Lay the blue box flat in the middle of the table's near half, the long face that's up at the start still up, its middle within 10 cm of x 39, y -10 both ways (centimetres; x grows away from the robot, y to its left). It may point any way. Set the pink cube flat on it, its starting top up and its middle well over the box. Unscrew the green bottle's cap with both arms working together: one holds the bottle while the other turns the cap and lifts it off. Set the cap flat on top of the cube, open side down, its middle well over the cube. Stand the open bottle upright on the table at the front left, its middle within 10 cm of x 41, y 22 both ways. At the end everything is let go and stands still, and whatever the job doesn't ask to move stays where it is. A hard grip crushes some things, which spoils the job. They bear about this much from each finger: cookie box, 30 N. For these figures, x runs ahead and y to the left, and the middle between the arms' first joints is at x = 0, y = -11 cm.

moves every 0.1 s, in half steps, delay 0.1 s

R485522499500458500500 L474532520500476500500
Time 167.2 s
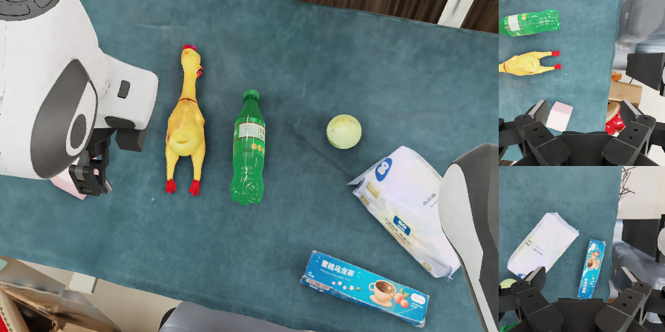C564 R579684318501600499482499402085e556599201 L453681342503600502484503401085e434599223

R471544498500416500500 L449562541498450500500
R458566495500382500500 L424594559496430501500
R455582491498368500500 L410618568494422499500
R453588489498362500500 L407628573490418500500
R455586491498360500500 L409628574490418500500
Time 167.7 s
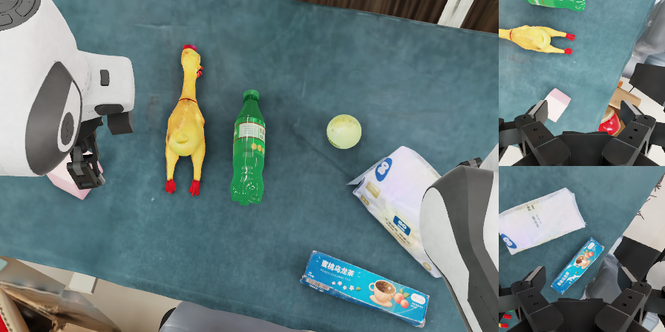C564 R572691318501600500539500408085e562599201 L443691349502600505517505402085e438596231

R456586493500358498500 L414626575490418500500
R456584495500358498500 L416620577492418500500
R454584495500358498500 L415616581492418500500
R454584493498360498500 L413616582492418500500
R452584494498360498500 L422618576492428500500
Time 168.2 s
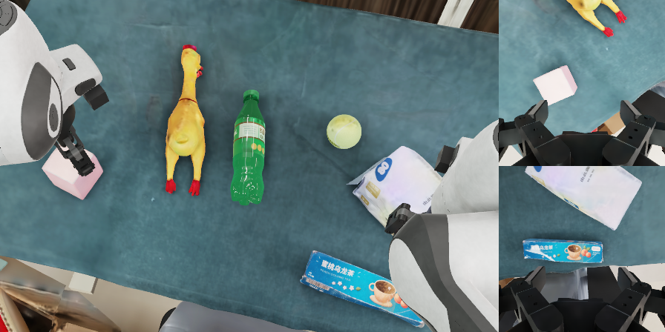C564 R563705316500600501597500475085e573598205 L428711360502600503565502424085e439591256

R452584494500360498500 L432622567492438500500
R452584494500358498500 L453622549494456501500
R452584494499358496500 L469620535494470501500
R458592493499370496500 L482586522496484501500
R464600495499382496500 L491552514496492501500
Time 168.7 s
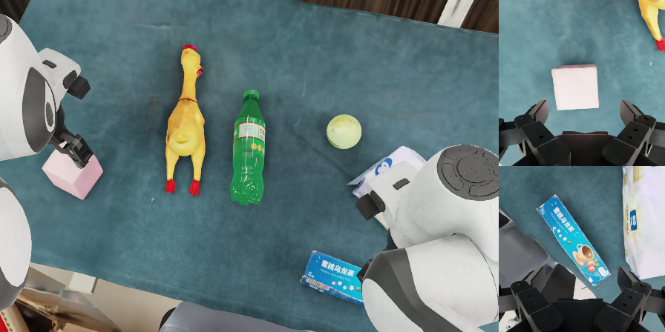C564 R553719314499600502579500561085e580595217 L419731369501600501586500448085e436594280

R479606496497410496500 L492522510
R493610497497434496500 L492506510
R504584499497460495500 L493502508
R510556500497478495500 L495504503
R508528500499488494500 L494506501
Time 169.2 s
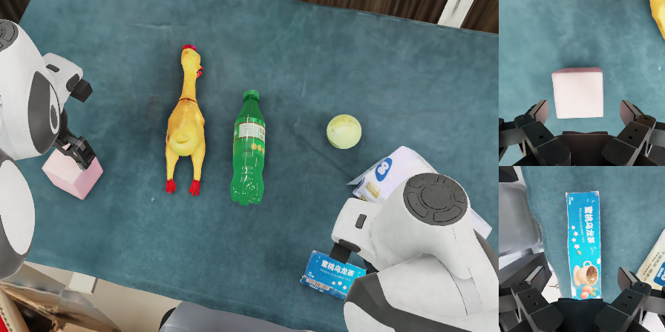C564 R549734313498600501542500591085e577592234 L418735371501600501587499450085e435596285

R505510503500492498500 L496508499
R503502505502494498500 L496508499
R503502505502494498500 L498508500
R503502504 L498506500
R502504502
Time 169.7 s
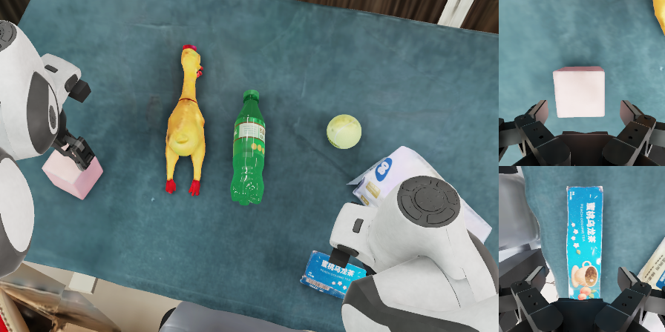C564 R550736314500600501539499592085e575592237 L417736370501600500587499451085e434596286

R502504500
R502504500
hold
hold
hold
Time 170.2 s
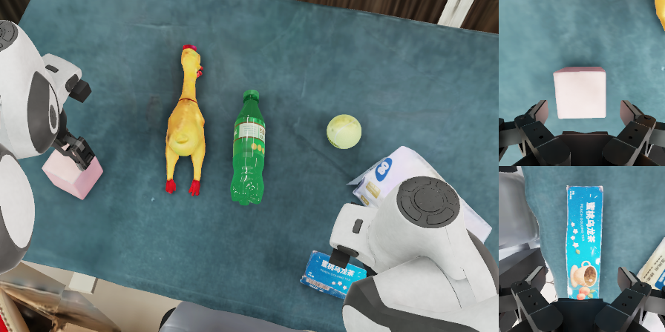C564 R550737314500600501538499592085e575592238 L417736371501600500587499451085e434596287

hold
hold
hold
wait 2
R498514502500502500500 L497516507500496500500
R497530507500504500500 L495534513500492500500
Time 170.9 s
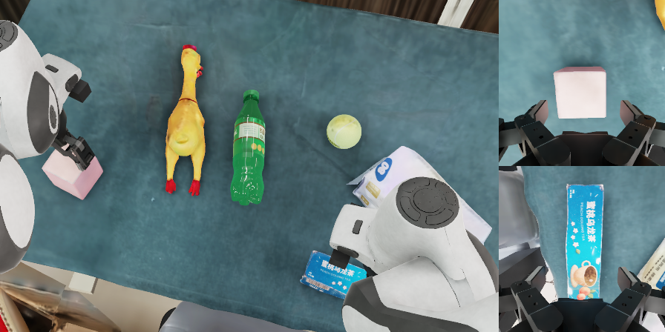C564 R550737314500600501538499592085e574592239 L417736371501600500587499451085e434596287

R499550506 L495556513500494500500
R498564502 L495576513
R500574500496506501500 L496578511
R502576500 L498574509
R504568501 L499548506
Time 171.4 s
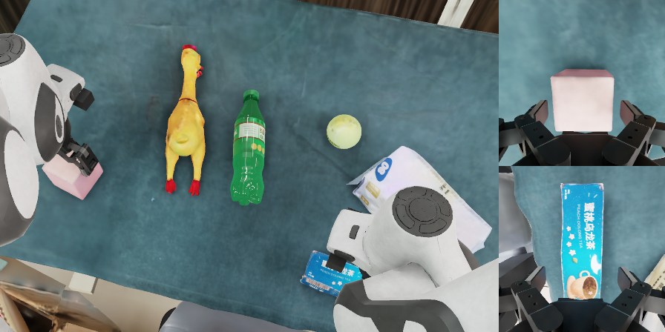C564 R550745314498600502539499592085e567592249 L417745371501600499588499453085e433599294

R504558501 L500526502
R503538504 L501508504
R498522502 L501498504
R496508501 L501496504
R496500501 L501496504
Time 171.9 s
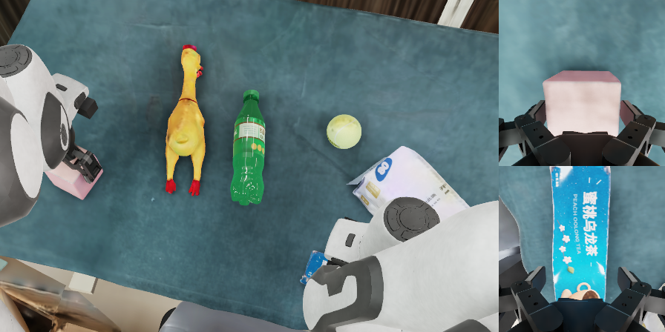C564 R551754315501600501539499592085e554595261 L417750371501600499588499453085e432602298

R494496499500504502464 L501496504504498499460
R495496497500504502464 L501496504504498499460
R495498497500504502465 L500496502502498500460
R495498497500504502480 L502498500502498500460
R493498497500502502494 L502500498500500500460
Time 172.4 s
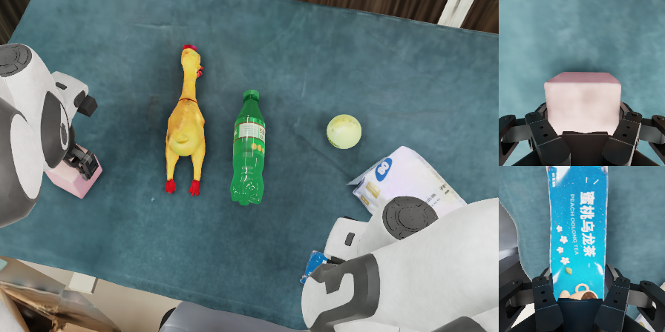C564 R551754315501600501540499592052e553595262 L417750372500600500588500453066e432602298

R495498497 L502500498500500500460
R497496496 L501500496500500498460
R498496498
hold
hold
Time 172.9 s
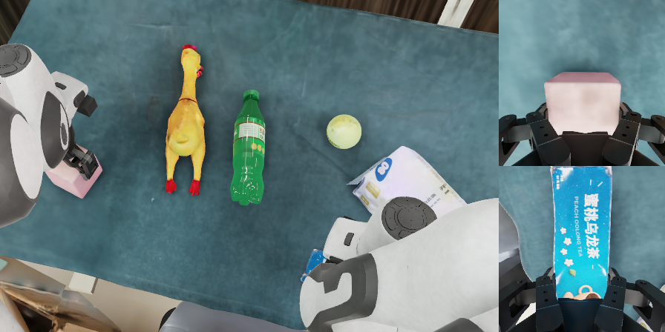C564 R550754315501600501540499591049e553595262 L417750372501600500589499454066e432602298

hold
hold
R497498496498520502500 L502482498
R497500496498542500500 L502466498
R495500497498562500500 L502442498
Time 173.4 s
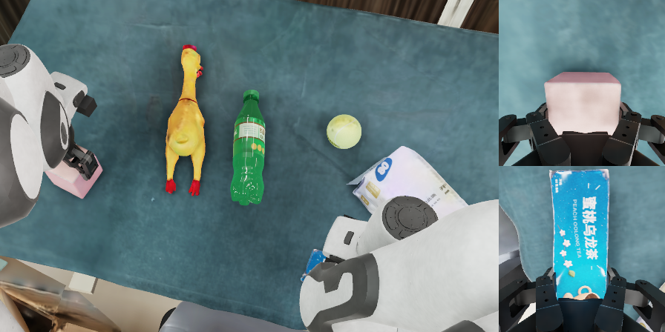C564 R550754315500600501544499590049e553595261 L417750372501600500589499454066e432601298

R493502495498572500500 L501420496
R491502496498574500500 L501400496
R491502496498576500500 L499390496
R493502497498576500500 L501388494
R494502499498578500500 L501392494
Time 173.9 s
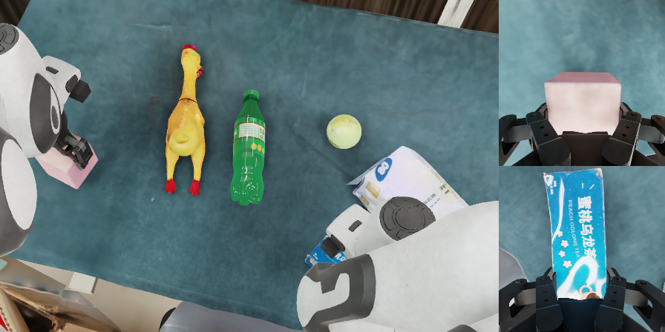C564 R548754315500600502577499564049e553595261 L417738372502600500589499454066e434597289

R494502499498578500500 L501422494
R494502499498578500500 L499452494
R490504502498576500500 L499478494
R489504504498576500500 L499492494
R480504510498574500500 L499496494
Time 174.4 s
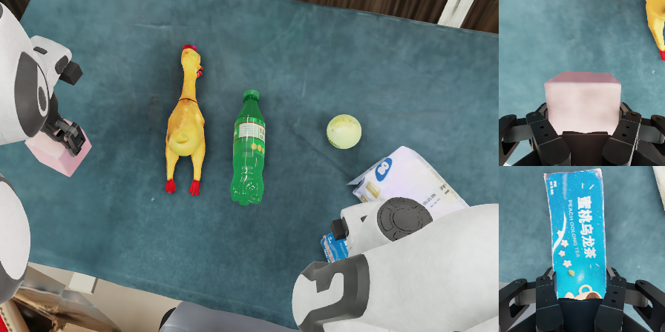C564 R547753315500600502598500521049e552595260 L417726372502600501589499454066e435594280

R471504518498572498500 L499496494
R461504529496568499500 L499494496
R452506535496566499500 L498494498
R443510549495560497500 L498494500
R436514563495554495500 L496492501
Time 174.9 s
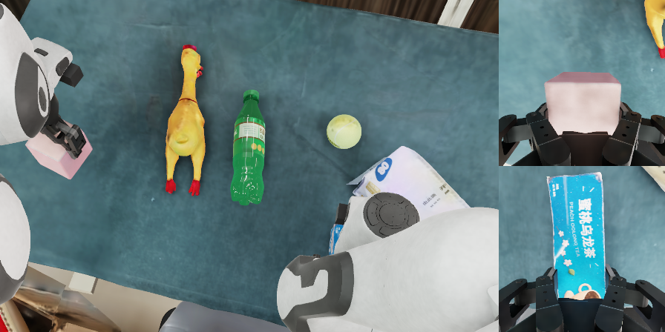C564 R539752318498600502598503479049e549595260 L417727371502600500589498454066e435594280

R429518572494540493500 L496494501
R426522577494530491500 L496494501
R433524571494520491500 L496496503
R439526562494516491500
R462528541496510493500
